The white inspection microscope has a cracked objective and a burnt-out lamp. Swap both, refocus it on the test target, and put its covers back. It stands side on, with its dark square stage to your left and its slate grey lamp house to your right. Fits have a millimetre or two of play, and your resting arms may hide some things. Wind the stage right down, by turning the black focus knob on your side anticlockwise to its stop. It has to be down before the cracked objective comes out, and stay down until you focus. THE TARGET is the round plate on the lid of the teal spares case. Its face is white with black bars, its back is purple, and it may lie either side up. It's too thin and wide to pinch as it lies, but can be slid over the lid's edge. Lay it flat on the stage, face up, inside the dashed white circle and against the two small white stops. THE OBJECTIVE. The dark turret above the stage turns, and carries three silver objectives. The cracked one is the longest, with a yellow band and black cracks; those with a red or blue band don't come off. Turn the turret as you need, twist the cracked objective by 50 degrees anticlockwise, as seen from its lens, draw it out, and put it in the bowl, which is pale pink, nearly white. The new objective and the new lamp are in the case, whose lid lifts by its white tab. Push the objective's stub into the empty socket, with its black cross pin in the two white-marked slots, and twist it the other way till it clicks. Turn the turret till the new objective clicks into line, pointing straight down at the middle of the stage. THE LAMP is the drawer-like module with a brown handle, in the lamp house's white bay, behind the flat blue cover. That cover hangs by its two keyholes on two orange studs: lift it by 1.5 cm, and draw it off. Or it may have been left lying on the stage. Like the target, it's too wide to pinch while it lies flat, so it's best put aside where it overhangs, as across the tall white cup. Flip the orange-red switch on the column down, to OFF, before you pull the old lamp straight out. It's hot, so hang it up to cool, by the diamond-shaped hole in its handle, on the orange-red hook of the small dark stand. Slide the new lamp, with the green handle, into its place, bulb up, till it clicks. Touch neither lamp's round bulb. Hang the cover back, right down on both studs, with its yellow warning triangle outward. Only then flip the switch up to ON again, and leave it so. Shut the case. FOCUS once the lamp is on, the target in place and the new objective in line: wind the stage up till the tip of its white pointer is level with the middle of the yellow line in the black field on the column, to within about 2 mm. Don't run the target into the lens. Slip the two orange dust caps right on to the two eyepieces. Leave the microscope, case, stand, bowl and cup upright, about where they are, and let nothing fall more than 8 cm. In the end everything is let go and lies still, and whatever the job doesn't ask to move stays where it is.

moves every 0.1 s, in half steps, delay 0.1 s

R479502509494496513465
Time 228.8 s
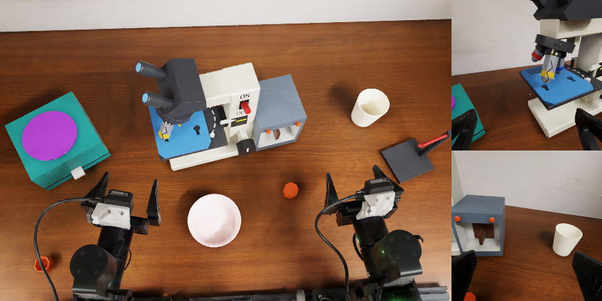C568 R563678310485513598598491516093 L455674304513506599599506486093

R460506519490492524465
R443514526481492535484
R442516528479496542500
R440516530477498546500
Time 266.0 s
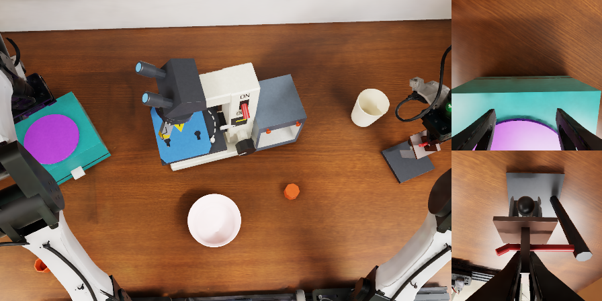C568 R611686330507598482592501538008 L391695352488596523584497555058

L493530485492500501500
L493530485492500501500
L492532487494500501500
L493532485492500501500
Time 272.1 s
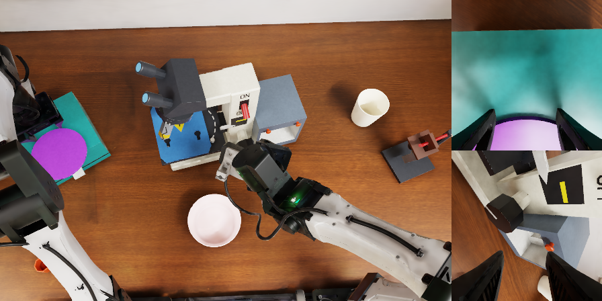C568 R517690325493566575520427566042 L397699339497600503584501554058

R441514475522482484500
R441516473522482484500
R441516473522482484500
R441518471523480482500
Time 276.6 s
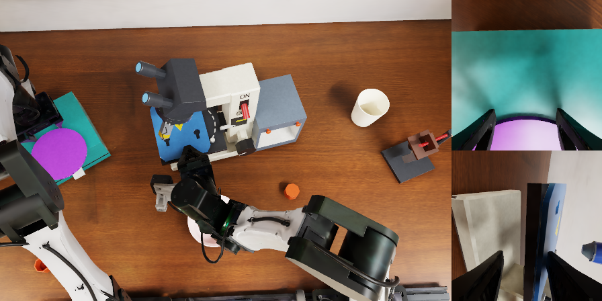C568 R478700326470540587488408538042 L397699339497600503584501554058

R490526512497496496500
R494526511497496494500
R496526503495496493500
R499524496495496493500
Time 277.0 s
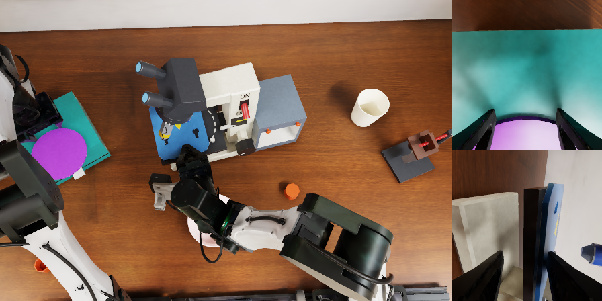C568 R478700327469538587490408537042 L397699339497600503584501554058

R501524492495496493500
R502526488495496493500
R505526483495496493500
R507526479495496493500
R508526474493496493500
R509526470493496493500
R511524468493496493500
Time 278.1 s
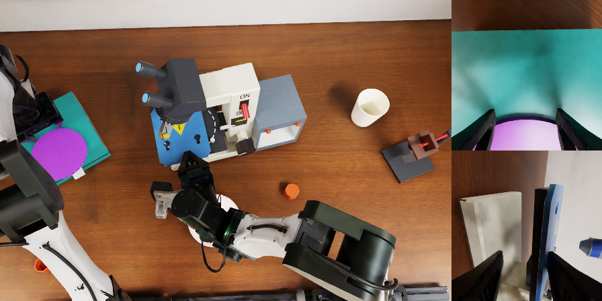C568 R479701322470537588490407536043 L397699339497600503584501554058

R507524481493496495500
R506524485493496493500
R506524487493496493500
R506524487493496493500
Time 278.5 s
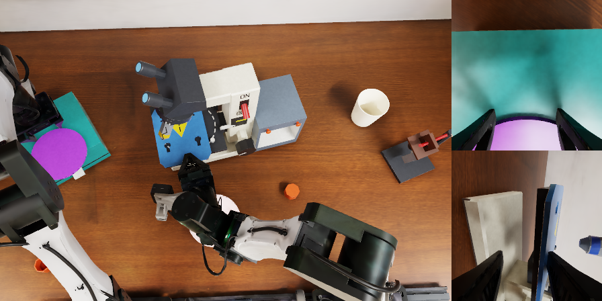C568 R479701321470537588490407536043 L397699339497600503584501554058

R506524487493496493500
R504522489493496495500
R505520491493496495500
R503520493495496495500
R503518493495496497500
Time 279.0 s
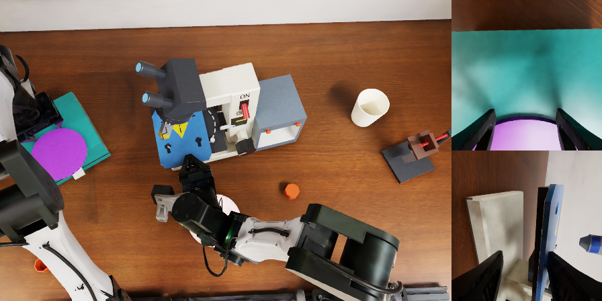C568 R479700321470538587490407537043 L397699339497600503584501554058

R501518496495498497500
R501518496495498497500
R501518496495498497500
R501518496495498497500
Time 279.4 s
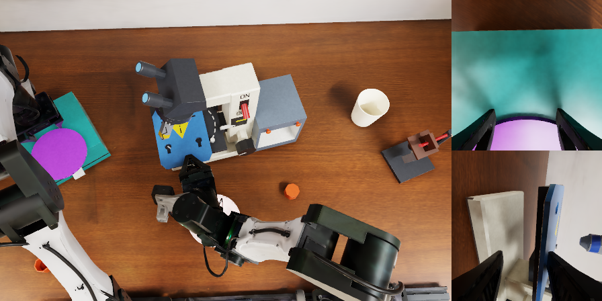C568 R480701320470538587490408537043 L397699339497600503584501554058

R501518496497498494500
R501518496497498494500
R501518496497496494500
R501518496497498494500
R500506500495496495500
R499492504495496493500
R493492519497496494500
R485492535
R479492546
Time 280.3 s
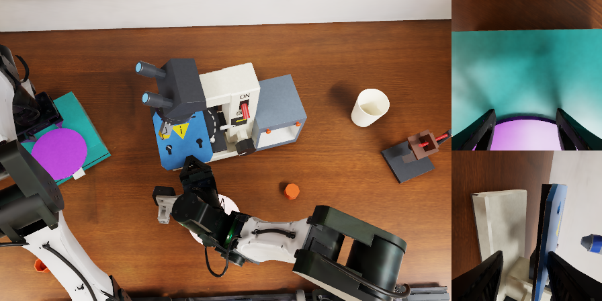C568 R480700320470541586487409539043 L397699339497600503584501554058

R475492557
R478500554
R482506550
R486516539
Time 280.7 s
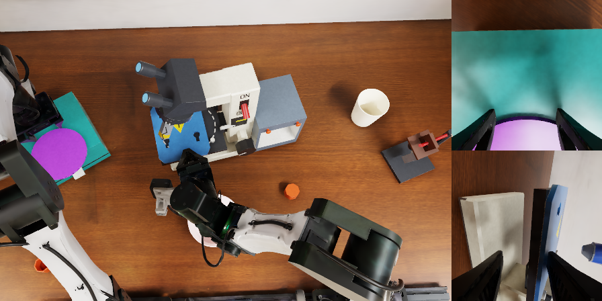C568 R478700324469542585486409539043 L397699339497600503584501554058

R489524530
R494534525
R496542523
R497542521497500492500
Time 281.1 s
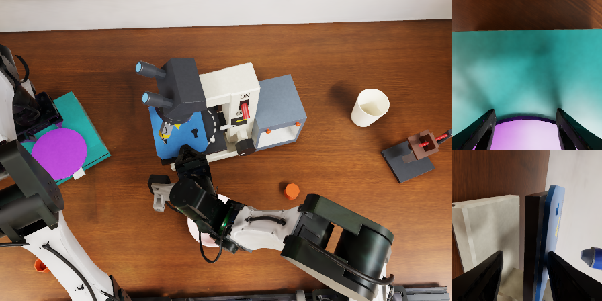C568 R477701326468539587489408537043 L397699339497600503584501554058

R499538518495498493500
R502538510494498491500
R505538503494498491500
R506538499494498491500
R507538495494498491500
R511538490494498491500
R514538488494500491500
R515538483494500491500
R515536479495500493500
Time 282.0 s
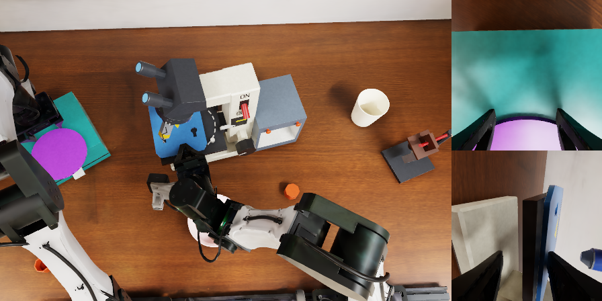C568 R476701327468538587491407537043 L397699339497600503584501554058

R514534475495500493500
R514534475495500493500
R514534473494498491500
R514534473494498491500
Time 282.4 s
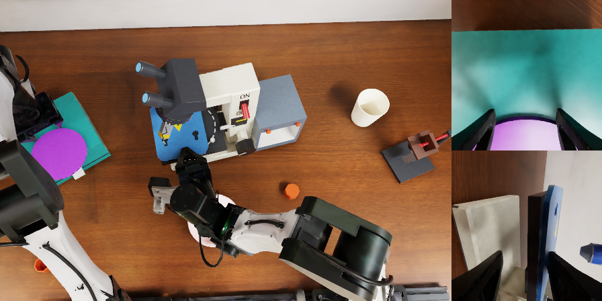C568 R477701324468537587491407537044 L397699339497600503584501554058

R514534473494498491500
R512534474494498491500
R511534480494498491500
R508534485494498491500
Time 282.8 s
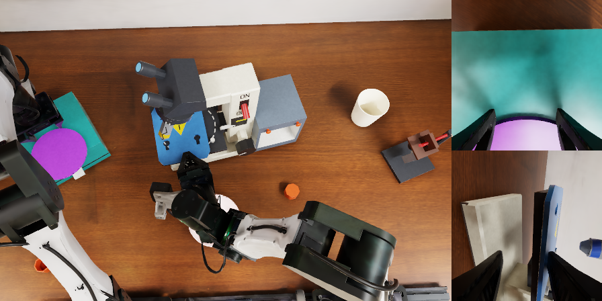C568 R478701322469538587491407537044 L397699339497600503584501554058

R508536489494498491500
R508536489494498491500
R508536489494498491500
R508536489494498491500
R508536489494498491500
R508536489494498491500
R509536490494498491500
R509536490494498491500
R507536491494498491500
R509536490494498491500
R508536489494496491500
R510522488494496491492
R510506486494496491492
R508494487499498492495
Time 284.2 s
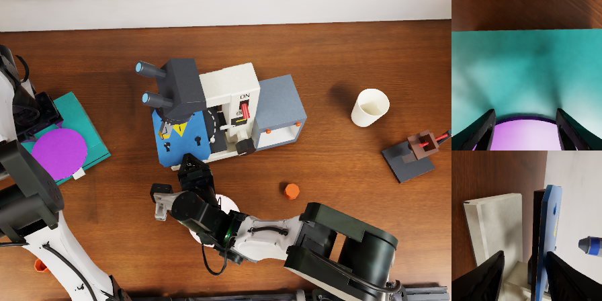C568 R479700321469538587491408537039 L397699339497600503584501554058

R504488489503500493500
R497484494518504501500
R491480497534508507500
R488480502542510507500
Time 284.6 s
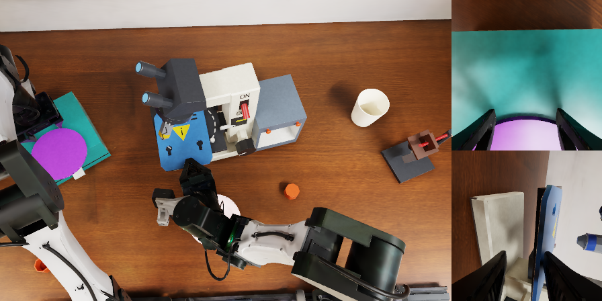C568 R479700318468536588490407535037 L397699339497600503584501554058

R492476511547516504500
R500476514535516500500
R509478515521516492500
R509474517513516496500
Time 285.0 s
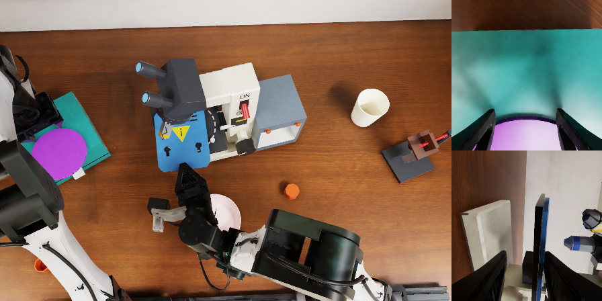C568 R476700317467518593495402518036 L397699339497600503584501554058

R507474517510514500500
R505474517509512505500
R505474517509512505500
R501474516507510507500
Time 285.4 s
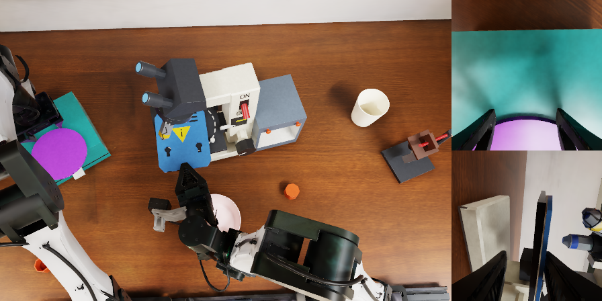C568 R477700317469517594492402516036 L397699339497600503584501554058

R498474514505508507500
R493478509503504508500
R495484505503502506500
R496490503
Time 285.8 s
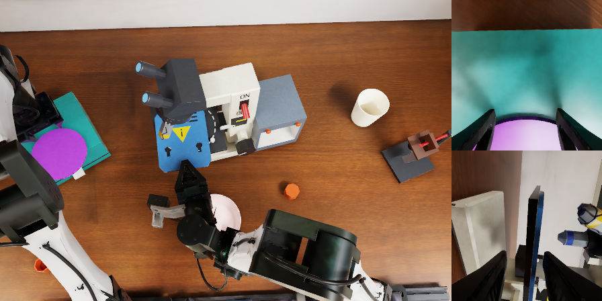C568 R478698318473515595494401513036 L397699339497600503584501554058

R496494501
R496496501
hold
hold
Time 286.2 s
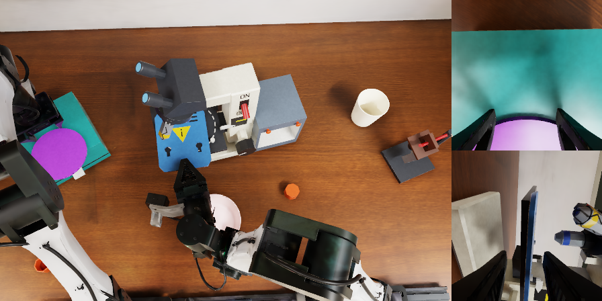C568 R477697318473514595495401513036 L397699339497600503584501554058

hold
hold
R501496504500504502481
R504494510501508504481
R506496511501508504491
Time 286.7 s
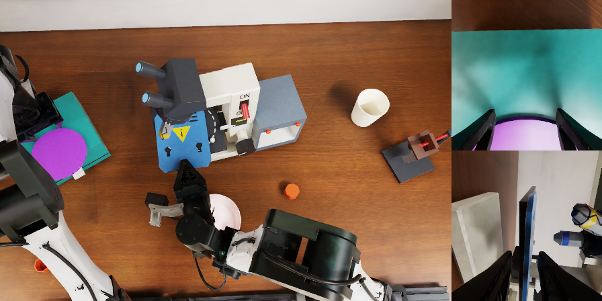C568 R477696319473513595496401512022 L397699339497600503584501554058

R510502509500508502500
R509506507
R509506505
R509508505
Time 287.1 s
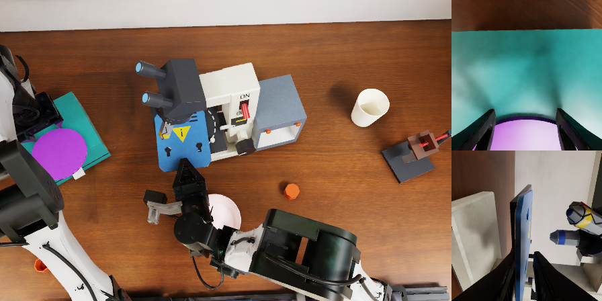C568 R477695319475512596497401512018 L397699339497600503584501554058

R507508505
R507508503
R505506503
R502504502
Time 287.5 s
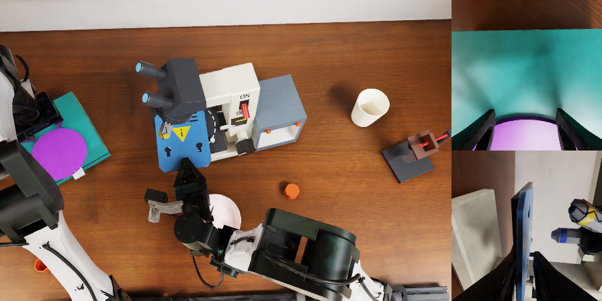C568 R477696320476512596497401512018 L397699339497600503584501554058

hold
hold
hold
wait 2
R500500500500500500482
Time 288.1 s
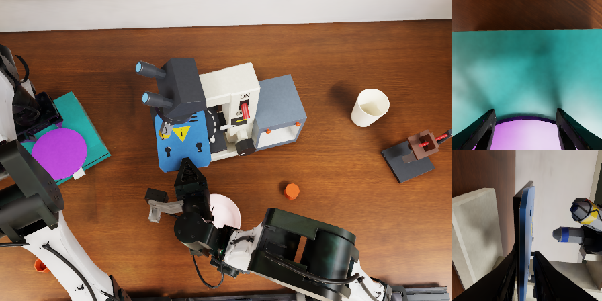C568 R478696320477512596498401512018 L397699339497600503584501554058

R500500500500500500482
R500500500500500500495
R502508498500498498495
R504508497500498498495
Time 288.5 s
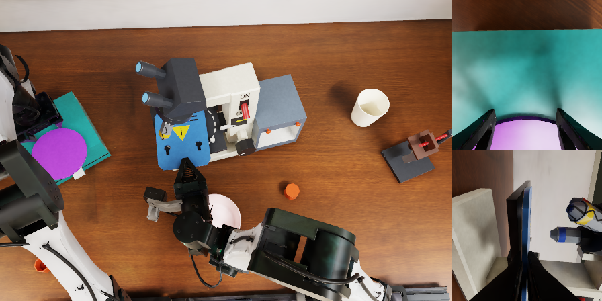C568 R477695320477511597499401511005 L397699339497600503584501554058

R502508498
R504510497
R505504491
R506498487
R507492481
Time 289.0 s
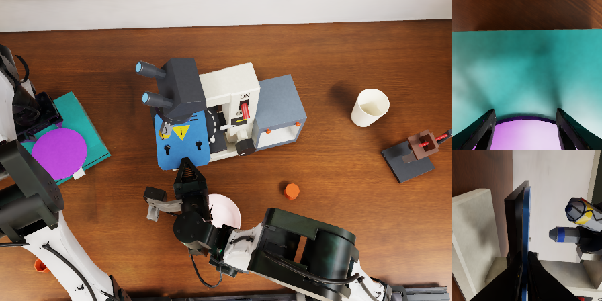C568 R477695320477511597499401511005 L397699339497600503584501554058

R508486476
R512482472
R511478466
R510476462
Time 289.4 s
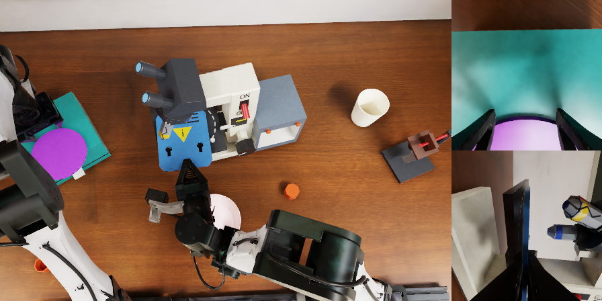C568 R478694319477512597498401512005 L397699339497600503584501554058

R508474460
R505478469
R503480479
R502482486
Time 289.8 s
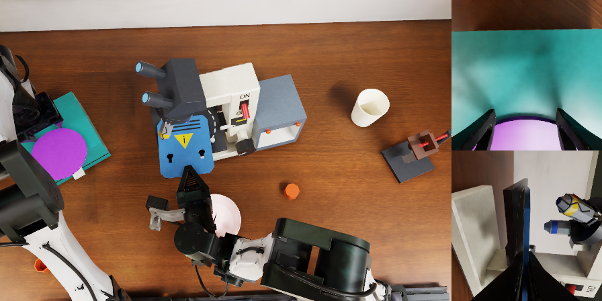C568 R479693315477512597498401512004 L397699339497600503584501554058

R502480488
R502482488
R502482488
R500482490
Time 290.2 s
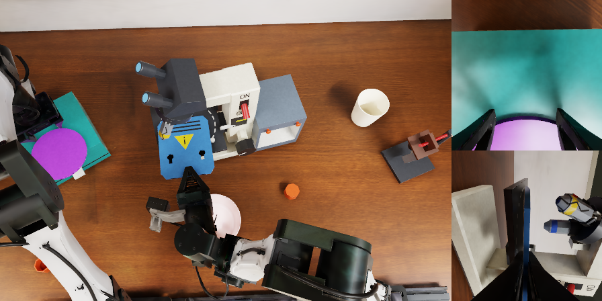C568 R480693314477513597497401512004 L397699339497600503584501554058

R499484494
R500484498
R500486502
R498486502
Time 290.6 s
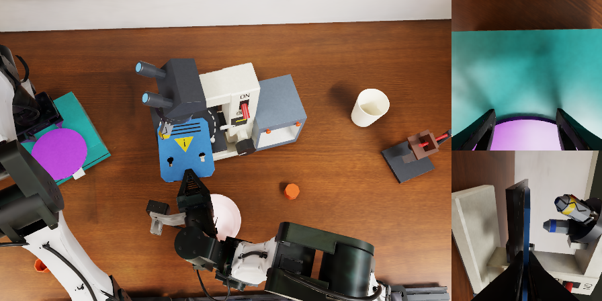C568 R480692313477513596496401512004 L397699339497600503584501554058

R498488502
R498490502
R498492502
R498494502
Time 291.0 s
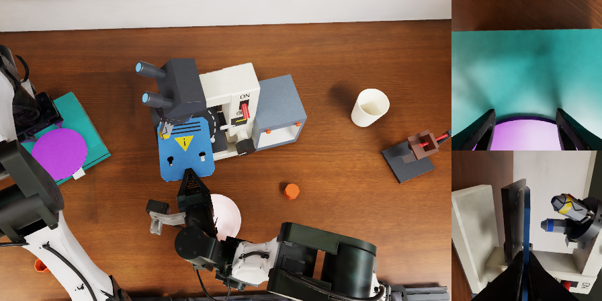C568 R480691313477512597496401512004 L397699339497600503584501554058

R498496502
R498496502
R498496502
R498496502
R498496502
R498496502
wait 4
R506490485500488500496 L502482500500498498472
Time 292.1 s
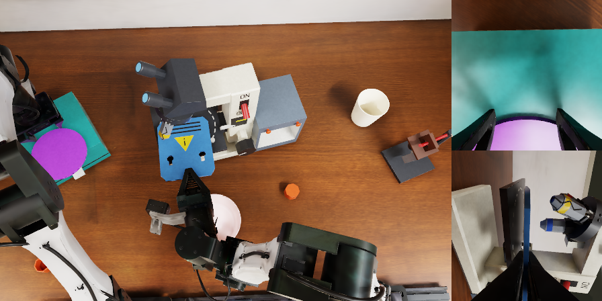C568 R480691313477512597497401512004 L397699339497600503584501554058

R513484467500476500496 L502460502500498498472
R523484456496464499496 L507444517514488500487
R524496447493458495496 L506428539534480507500
R525496443483454497496 L515420540544472507500
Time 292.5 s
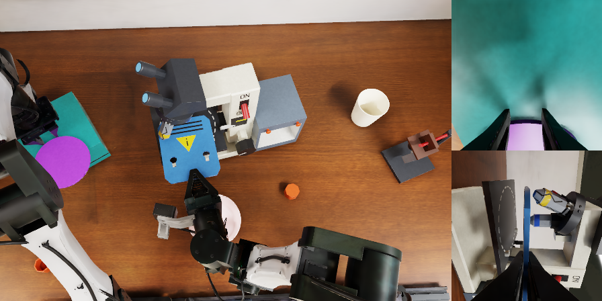C568 R484685310469510594500401511004 L399699335501600497582501557031

R529494443475452496496 L524412535550466508500
R531482444466452506496 L531404527552464508500
R532480446461452512496 L532402521552462508500
R537486453454460516496 L537404516552464508500
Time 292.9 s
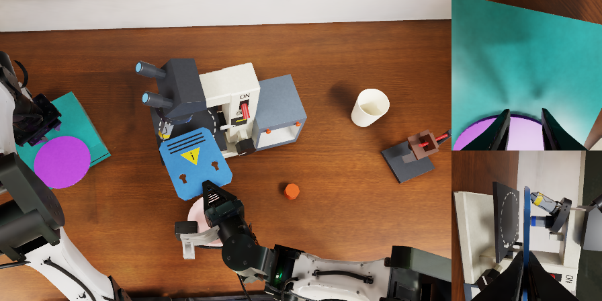C568 R491679302451521584494402521004 L401696337498599515571491570031

R539492455450464514496 L540410510552464506500
R536496462446476519496 L541412503552464506500
R532494470445486521496 L538414500552464506500
R525490482443498524496 L537418494552464506500
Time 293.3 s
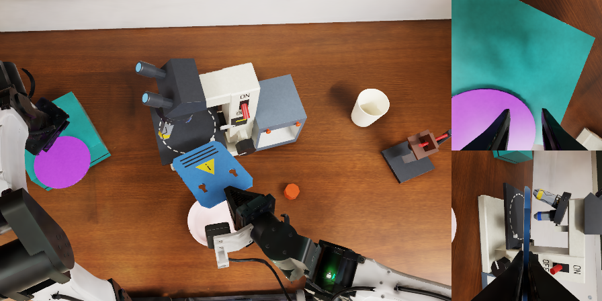C568 R501675297440537571494410542004 L407691335492594534557476578031

R519476491446508527496 L535422490552462506500
R518472497448516527496 L530428485550462508500
R520478499447520525496 L523432482550460508500
R523482502449522523496 L515438477548458510500
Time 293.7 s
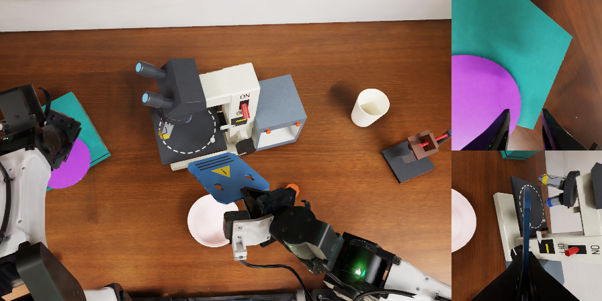C568 R509671297442550565505423563004 L414687331485584551544459580031

R525482502449524523496 L510442476548458510500
R525480504449524525496 L506446477548458508500
R525480504449524525496 L502448475548456508500
R525484502452526526496 L498452476550456508500
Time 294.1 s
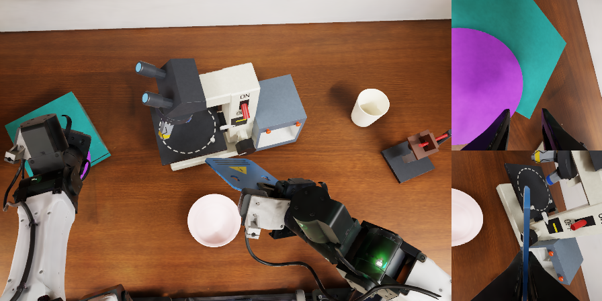C568 R516668299448560561522440577004 L419687326473573563530444577031

R524486500454526528496 L494452477550454508500
R524492500456528529496 L490456475550454506500
R527492502458530531496 L486456476550454506500
R527494502461532533496 L486458476549452504500
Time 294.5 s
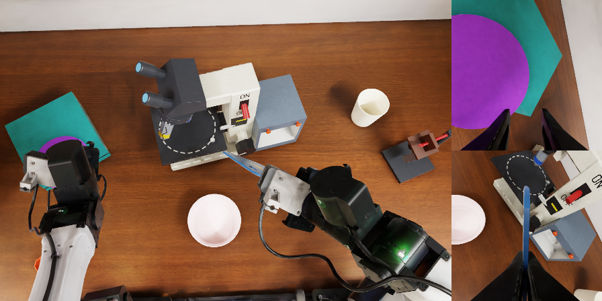C568 R523664301451566557541460581004 L421688321460560570517430570031

R527496502463534532496 L486458476551452502500
R525500502467536534496 L484460474551452502500
R525502502471538533496 L484462474551452500500
R525506504473538533496 L486464474551452500500
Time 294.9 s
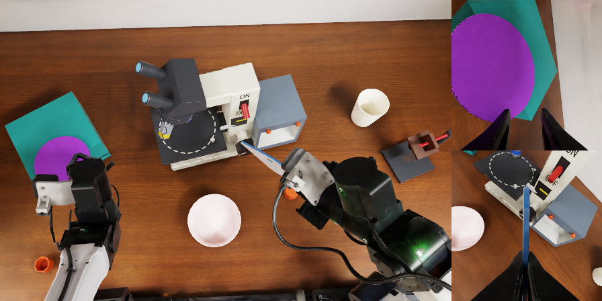C568 R530662302453566559562477575004 L421690316447546571505418557031

R527514504471540531496 L486468476552452498500
R527522506471540531496 L490478473550452496500
R527528506468542530496 L492484473548452496500
R528532508468542530496 L498494478550452494500
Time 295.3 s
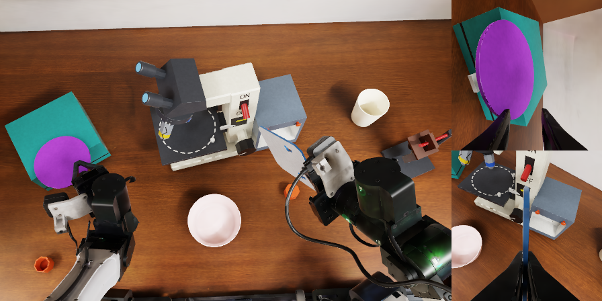C568 R536659305456562565580494560004 L422692313435533568494408539031

R528536508468542530496 L503502479550452494500
R530536509468544530496 L499494482538464496500
R530538509468544528496 L493478485526474500500
R530538511468544528496 L493462495524482500500
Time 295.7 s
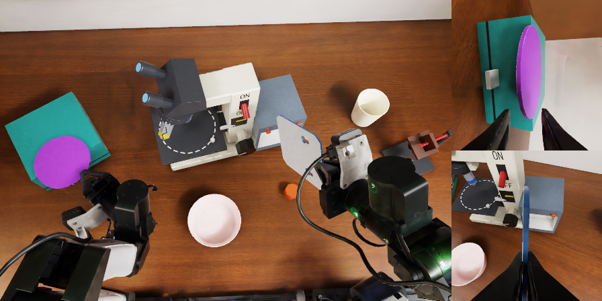C568 R541658307461560569591511541004 L423698310425525561486404523031

R531536513470546527496 L498462502520488501500
R531530517470546527496 L499466506518492499500
R533528519470548527496 L501466508516494499500
R534520521474548529496 L502468510514496500500
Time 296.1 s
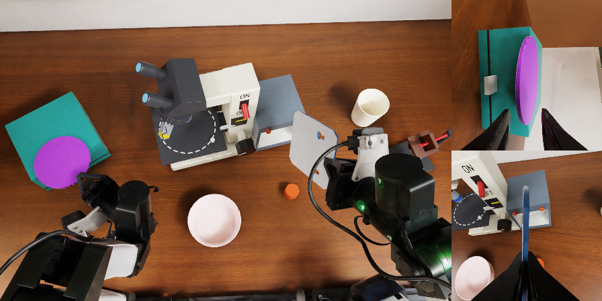C568 R547659308468562572594528518004 L422697309422523558486403519031

R530510523477548530496 L502472512512496500500
R531504525479548530496 L502480512510498498500
R531502527479548530496 L504486510506500499500
R531504527477550530496 L503492506
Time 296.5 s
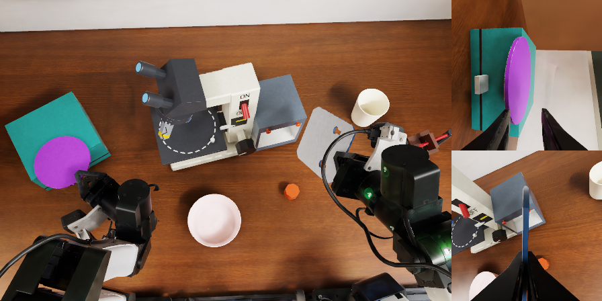C568 R552659312476564573591542493004 L422694309421520557486402514031

R529504528477550530496 L503496506
R529504530479550530496
R530506532479550530496
R531504531481550530496
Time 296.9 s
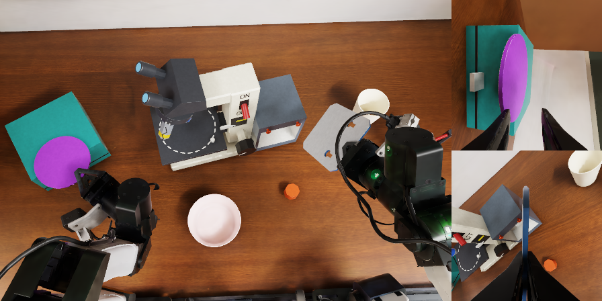C568 R557659316484568571579552468004 L422693310421519558485402512031

R531504531481548530496
R532508533479548530496
R530508536479548530496
R529510538479548530496
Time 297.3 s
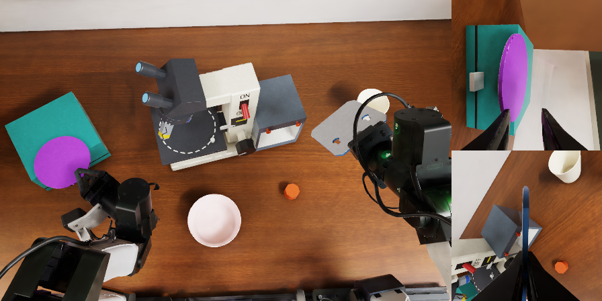C568 R562657321491572569561559447004 L423693310421519558485402512031

R529512538481550530496
R529512538481550530496
R530514538481550532496
R530516538481546530496
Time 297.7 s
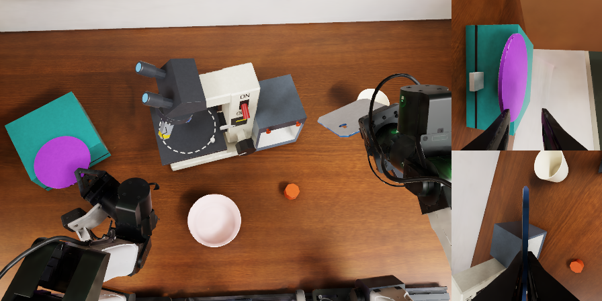C568 R566656326497576565537561431004 L423693310421519558485402512031

R526520534482542527496
R517520530484534523496
R509520519487522518496
R507520517488518516496
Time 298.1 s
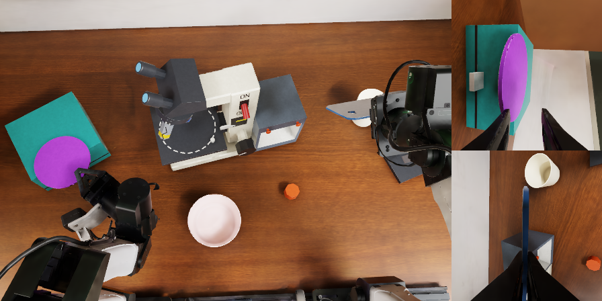C568 R570656331501579562516561422004 L423693310421519558485402512031

R507522517486516514496
R507524519486516514496
R507526519486516514496
R507524517486516516496
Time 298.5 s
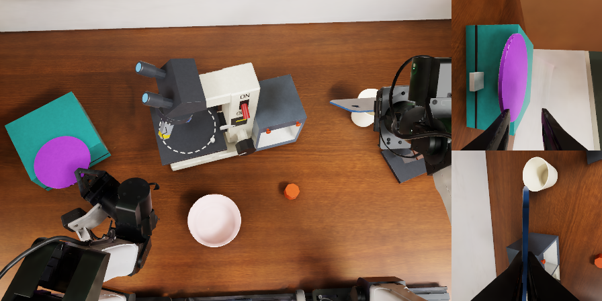C568 R572656333502580560506560420004 L423693310421519558485402512031

R505522515486514514496
R500522512488510512496
R497524509489506510496
R497524505489504508496
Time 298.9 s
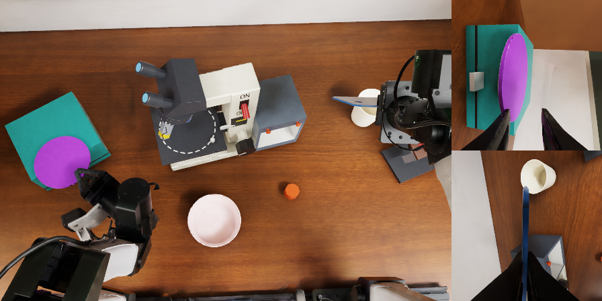C568 R574656335502581558498558419004 L423693310421519558485402512031

R497524505491502506496
R497522505491500506496
R497524505491500506496
R497520505490500504496
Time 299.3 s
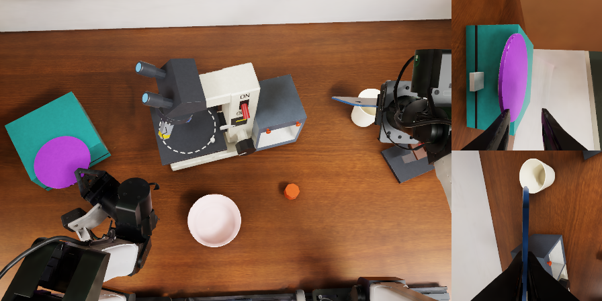C568 R574657335502582557497557418004 L423693310421519558485402512031

R496512503494500503496
hold
hold
hold
